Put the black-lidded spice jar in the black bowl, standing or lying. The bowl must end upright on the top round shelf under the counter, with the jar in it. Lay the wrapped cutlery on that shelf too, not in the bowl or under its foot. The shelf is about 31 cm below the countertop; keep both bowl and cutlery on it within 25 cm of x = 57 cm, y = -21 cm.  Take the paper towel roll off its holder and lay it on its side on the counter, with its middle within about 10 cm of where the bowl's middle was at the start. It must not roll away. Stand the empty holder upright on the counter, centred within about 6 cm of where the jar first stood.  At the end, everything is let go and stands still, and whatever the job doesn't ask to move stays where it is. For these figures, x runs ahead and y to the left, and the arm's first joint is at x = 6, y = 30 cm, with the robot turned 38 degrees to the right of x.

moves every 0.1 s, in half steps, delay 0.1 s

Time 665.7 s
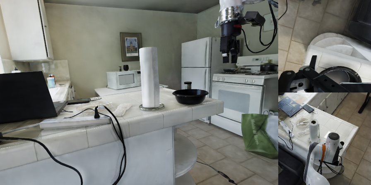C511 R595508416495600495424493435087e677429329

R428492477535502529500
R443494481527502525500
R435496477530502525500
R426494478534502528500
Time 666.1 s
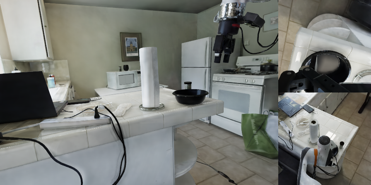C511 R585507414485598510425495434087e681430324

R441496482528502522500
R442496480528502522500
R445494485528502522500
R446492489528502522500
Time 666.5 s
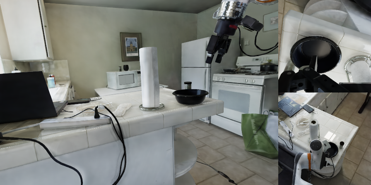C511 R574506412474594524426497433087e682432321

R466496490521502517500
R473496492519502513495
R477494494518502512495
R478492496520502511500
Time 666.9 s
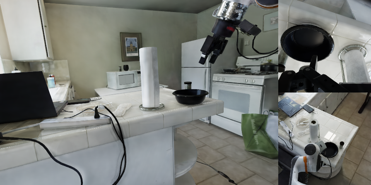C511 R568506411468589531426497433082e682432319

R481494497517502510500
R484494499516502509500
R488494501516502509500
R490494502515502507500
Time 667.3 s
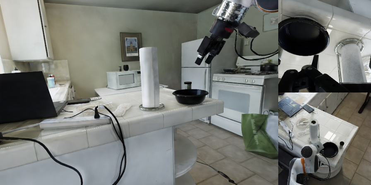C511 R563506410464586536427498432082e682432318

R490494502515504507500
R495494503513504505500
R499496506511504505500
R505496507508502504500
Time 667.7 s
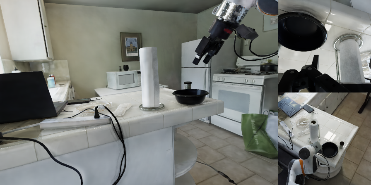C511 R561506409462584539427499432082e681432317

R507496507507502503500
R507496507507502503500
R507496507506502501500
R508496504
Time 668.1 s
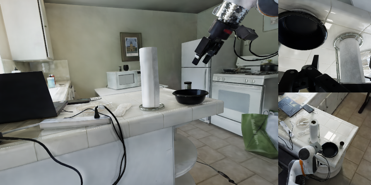C511 R561505410462583541426499432082e681433317

R506498501
R503498498
hold
hold
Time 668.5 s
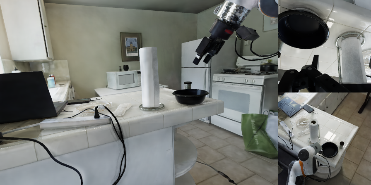C511 R562505410462582542426500433082e681433316

hold
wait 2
R501504519498492497500
R503508539496484491500
R507512566494472485500
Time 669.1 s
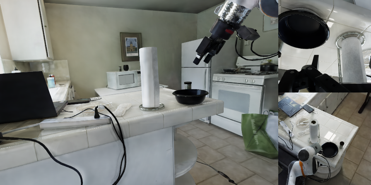C511 R563505411462582542427501432082e681433317

R504518585492464479500
R495518577491466480500
R492522579488464476500
R491522582486460473500
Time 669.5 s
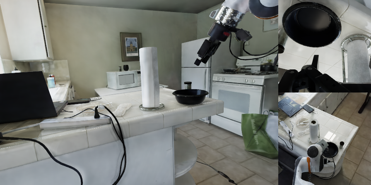C511 R566507423463585536437505422082e678430325

R491518570487464475500
R492518576486462476500
R492520579486460476500
R489518568485464479500
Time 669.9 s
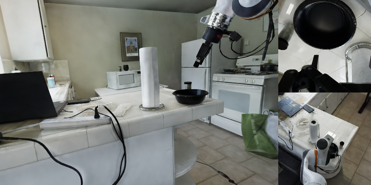C511 R568509435468590528452510413082e673427336

R488520574485464479500
R489522578484460477500
R487520568485464479500
R487520575485462479500
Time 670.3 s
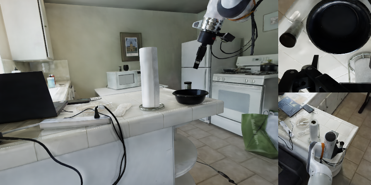C511 R570511446474594520467511406082e665426345

R487520580484460477500
R485518569485464481500
R486518578486464480500
R487520582485460479500
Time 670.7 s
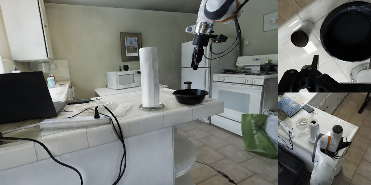C511 R572513457481597513484510402082e655427354

R487518572486464480500
R487518580486464480500
R490520583485462479500
R489516568486466483500
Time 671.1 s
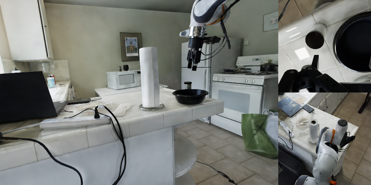C511 R573515468491599508501508400082e646430363

R488518567487468485500
R485520559486472488500
R484516543488476489500
R482524530488482494500
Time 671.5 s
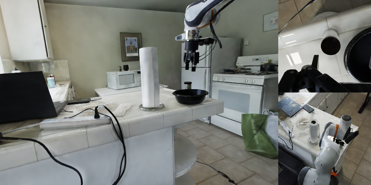C511 R574518477498600504513505401082e638434371

R481528518490486497500
R481530508490488500500
R485528503490490500500
R486524500491492501500
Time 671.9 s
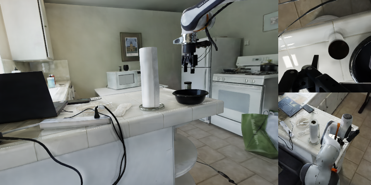C511 R574521480500600503517503401082e634436374

R486522500491492501500
R483522500493492500500
R482524503494492502500
R481520501494492502500
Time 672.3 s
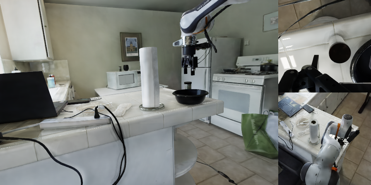C511 R575524480502600502518502402082e633437375

R481514501494494502500
R481510501495494503500
R481506501495494503500
R483506500495494503500
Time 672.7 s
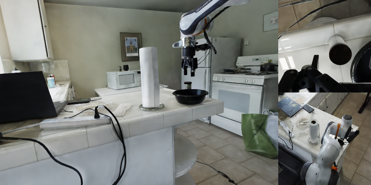C511 R574525480502600502518501402082e633438376

R483506500495494503500
R486506500495496503500
R492504499
R496502498
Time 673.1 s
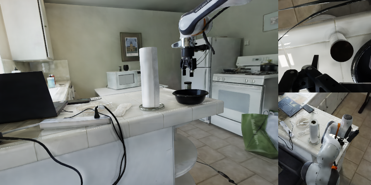C511 R572526481500600501520501402082e632439377

R500498497
R501496494
R501496494
R501498494
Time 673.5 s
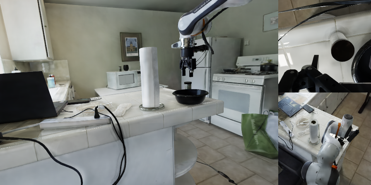C511 R572526481500600500521500402082e631439377

R500500497
hold
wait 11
R502520496
R504540495
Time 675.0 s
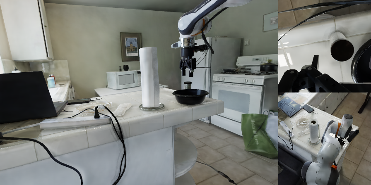C511 R572526481500600499521499402082e631439377

R502560496
R500570503
R496566508
R492558510
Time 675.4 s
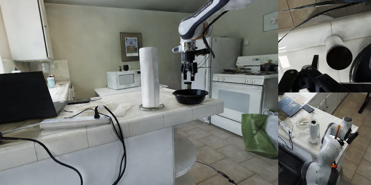C511 R574534479501600497520497402082e631440378

R491536511
R488520511505498504500
R488508511505498504460
R488502511505498504460
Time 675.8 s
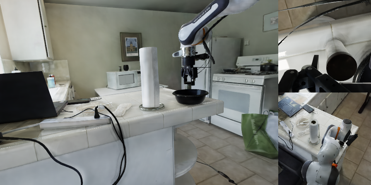C511 R574538479502600497520497402080e630440378

R489502512505498504460
R491502511505498504460
R491504509504498502460
R495504503501498502460
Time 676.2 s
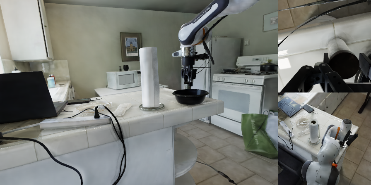C511 R573538480501600499520499402044e630440378

R498504501500498500460
R500504503500498500460
R500504503500498500460
R500504503
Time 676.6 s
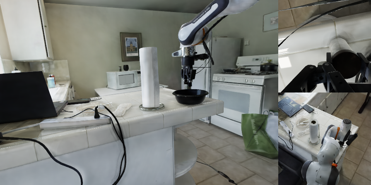C511 R573538480500600499521499402044e630440378

R501504502
R501504502
R501504502
R501480502
R501456502500498500490
R499416498500496500490
R498380497500494500490
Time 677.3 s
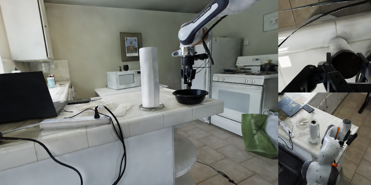C511 R572536481500600500521500402044e630440378

R487370478499490498490
R479376463498486497490
R467408445498482494490
R459438434500480493490
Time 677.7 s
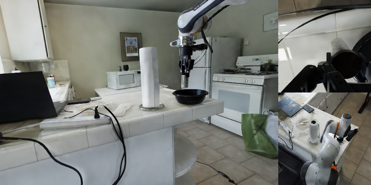C511 R566521477496600500527501404044e632438375

R461462434499480491490
R478472423500480490490
R495476413500478490490
R513476420501482492490
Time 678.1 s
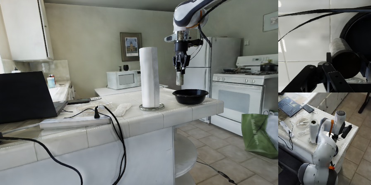C511 R557518467497600499537501407044e633436372

R533476411500482493490
R548478408501482494490
R551482420501484494490
R550502428504484495490
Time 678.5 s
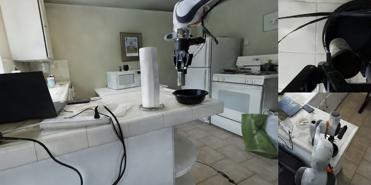C511 R559517455499600497545498411044e637433366

R545520439505486497490
R538548456506488498490
R531562471506490498490
R526560484505492497490
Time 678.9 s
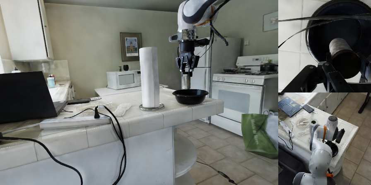C511 R562524448499600497550498414044e641430362

R521550495505494497490
R516536499505494497490
R511528505505496497490
R509518506505496497490
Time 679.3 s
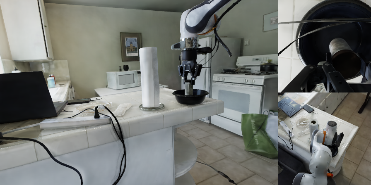C511 R564532446499600497552498415044e641430362

R506514508505498497490
R506512508505498497490
R506512508505498497490
R506512508
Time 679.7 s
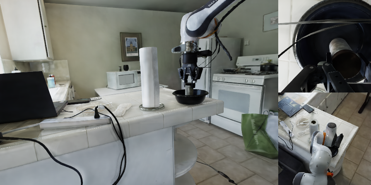C511 R564535446499600498553498415044e641430363

R504512509
R504510509
R504504509
R505500511
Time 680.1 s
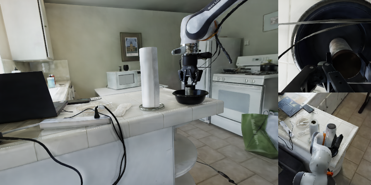C511 R564537446499600498553499415044e640431363

R505500511
R505500511
R507500510
R506500508
R506500508
R505500507
R503500505
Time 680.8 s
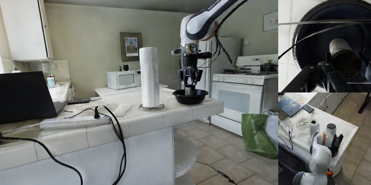C511 R564537447500600499554499416044e640431363

R502500503
hold
hold
R501500502500502500528
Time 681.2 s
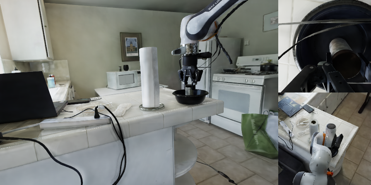C511 R565537447500600500554499416044e640431363

R501500502500502500528
R501500502500502500528
R500500500500502500521
R496498498500502500513
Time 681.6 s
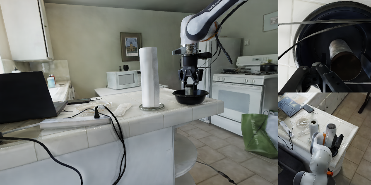C511 R565538448501600499553499415067e640431363

R496498498500502500505
R496496498
hold
hold
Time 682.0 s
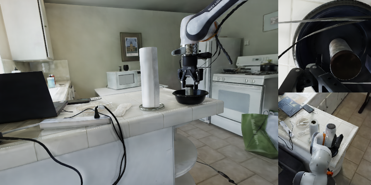C511 R565538447501600500553499415072e640431363

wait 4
R502476499
R502452499
R499434491502498503500
R500422478502496506500
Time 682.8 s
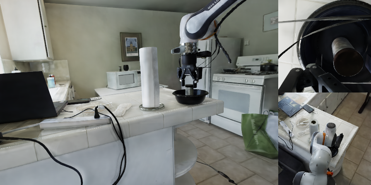C511 R563534449500600501553501415072e641430362

R490436451508494514500
R481456428512490521500
R472478405517488527500
R469494393521486534500
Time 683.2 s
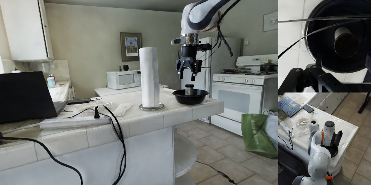C511 R559525444491599507555511417072e647428357

R480502404516488530500
R482502405517488527500
R479500407520488528500
R474498411521488527500
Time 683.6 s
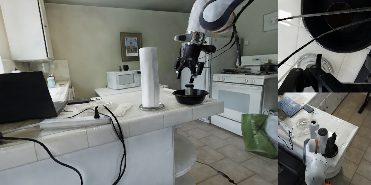C511 R552525433476596516558527423072e655426350

R467498408524486517500
R462498412526484509500
R455498414527482503500
R448498422529480492500
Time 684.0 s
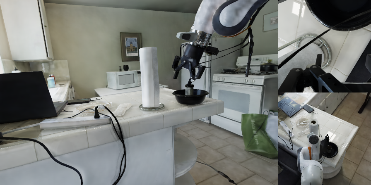C511 R544525420468591525562540433072e658426346

R443498433531480481500
R461498459523486484500
R456500472522488475500
R452502480524490468500
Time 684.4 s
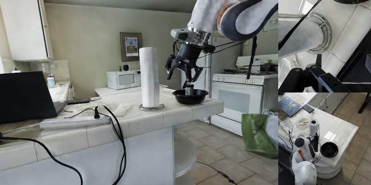C511 R536524409471589535572544446072e655426344

R434504483527488462500
R419508479527486459500
R408514487527484459500
R401520494527484459500
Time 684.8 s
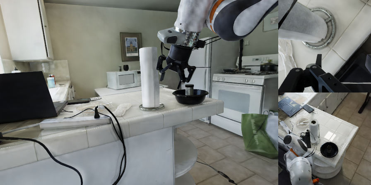C511 R527524405484587547583537459072e646427346

R421520502520490469500
R418524509517490471500
R414526514517490471500
R420522515518490473500
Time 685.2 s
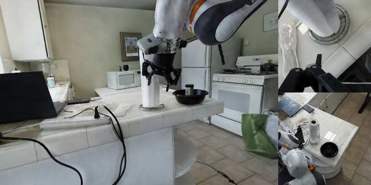C511 R515526404493583556591529469072e632431352

R413526515517488471500
R409530520517486471500
R404532523515484470500
R429526520511488478500
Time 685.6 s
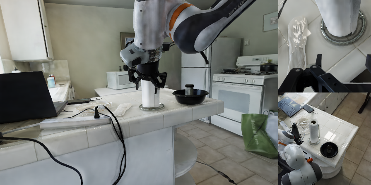C511 R503529406497577564595521479072e619438356

R428528526511490478506
R427526532511488478506
R421526533512488475500
R432524528509490479500
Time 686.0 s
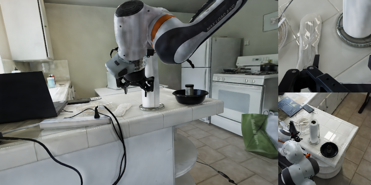C511 R492533409499573568598514486079e608447358

R438526526508492480500
R447524525507492483500
R454518525507494483500
R462516522506494484500
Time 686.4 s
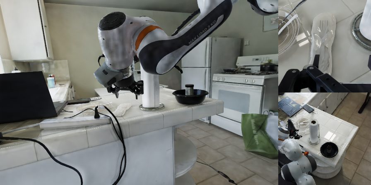C511 R484536412500570571599508491079e599455359

R469514519504496485500
R474512516504496488500
R480510514504498488500
R485508513504498488500
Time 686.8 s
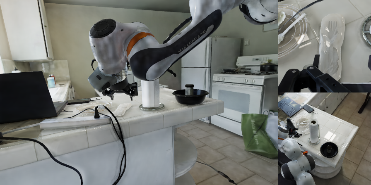C511 R479537414501568573600505494079e595461359

R486508512504498488500
R486510512502498489500
R491508511502498489500
R498508511501500492500
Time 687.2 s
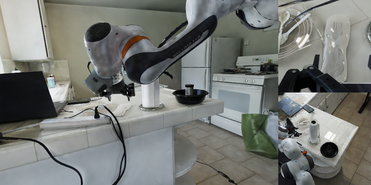C511 R476538415501567574600503496079e593464359

R504506509501500492500
R507504507500502493500
R507502507500502493500
R509502506500502493500
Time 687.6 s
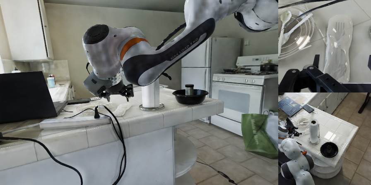C511 R475538415501567575600503496079e592466359

R507504503500500493500
R506506501
R503504500
hold
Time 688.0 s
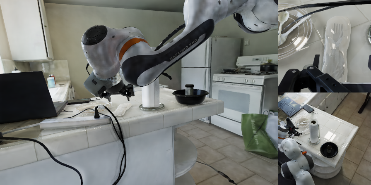C511 R476539416503566575600500496079e591466359

hold
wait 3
R502502496
R498520501498506501500
R496540508498510501500
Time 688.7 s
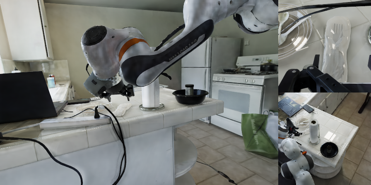C511 R476539416504566575600499496079e590468359

R492558513498512501500
R487566516500514503500
R486562515500514503500
R486552512501512504500
